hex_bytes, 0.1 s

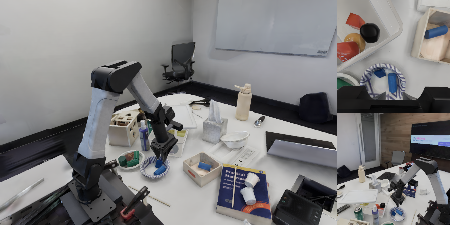R -60 566 671, 19 97 15, 71 -3 -71, 40. Camera 663, -2 44 90, 100 4 0

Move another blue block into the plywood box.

7FD7FF8258007F97FD772
